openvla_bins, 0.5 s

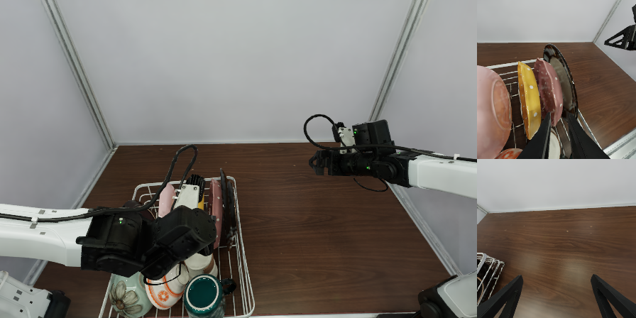R 259 11 727, -31 -1 95, 95 3 31, 93. L -70 136 549, 33 -10 94, 95 6 -32, 22. Camera 657, -1 -77 -63

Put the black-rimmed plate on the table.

128 128 128 128 128 128 255 140 146 122 133 137 124 60
